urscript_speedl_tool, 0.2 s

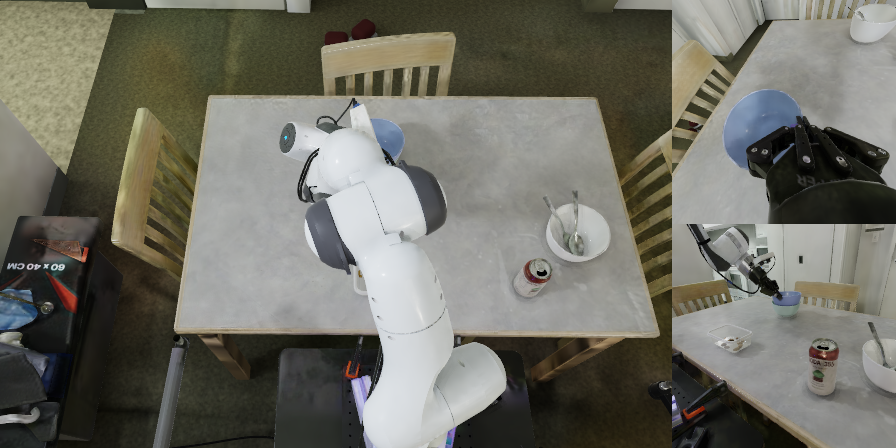R 120 1218 798, 69 67 27, 25 13 -96, 6. Camera 1333, 0 89 45, 100 1 0

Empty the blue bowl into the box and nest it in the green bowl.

speedl(in_tool([-0.026, 0.010, 0.025, 0.02, -0.01, -0.03]), a=5)
rq_move(255)
